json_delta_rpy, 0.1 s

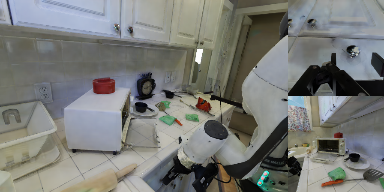R 366 155 -90, 33 -22 -92, 44 89 -5, 63. Camera 348 647 435, 29 -90 -31, -94 -33 6

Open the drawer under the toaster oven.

{"arm": {"position": {"x": 1.8, "y": -0.8, "z": -4.8}, "grip": 0.72}}
